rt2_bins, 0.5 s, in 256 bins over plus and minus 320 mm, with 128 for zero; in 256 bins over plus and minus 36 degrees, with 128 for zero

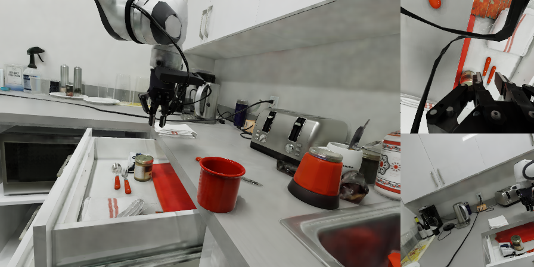R 661 -71 90, 6 7 -100, -84 54 -1, 28. Camera 128 -400 222, 92 31 -23, 35 -92 16

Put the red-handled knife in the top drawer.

0 121 76 129 114 134 171 174
